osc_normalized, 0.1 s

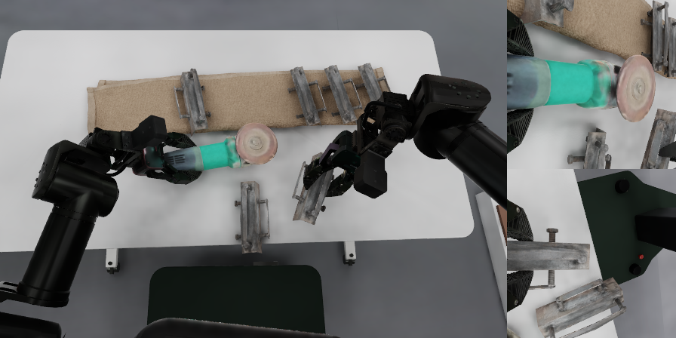R 358 -180 77, -29 38 -88, 33 90 28, 34. L 446 92 22, 15 -71 -69, -98 -20 0, 59. Camera 152 -2 858, 31 -5 -95, -1 -100 4

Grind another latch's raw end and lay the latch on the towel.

[0.062, -0.013, 0.008, 0.007, -0.004, -0.104, 1.00, 0.000, 0.000, 0.000, 0.000, 0.000, 0.000, 0.63]
